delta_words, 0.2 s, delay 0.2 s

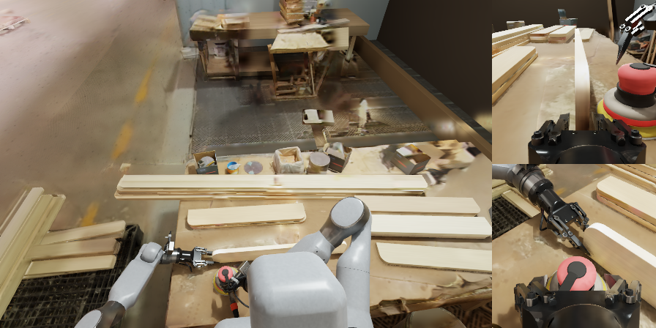R -104 1077 421, -54 72 44, 63 0 78, 87. L -157 1139 518, 94 34 7, 8 0 -100, 34. Camera 1164, -2 71 71, 100 2 0

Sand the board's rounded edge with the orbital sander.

R left 3 down 8 away 3 tipaway 0 open 1 L left 7 down 1 near 2 tipright 1 open 1
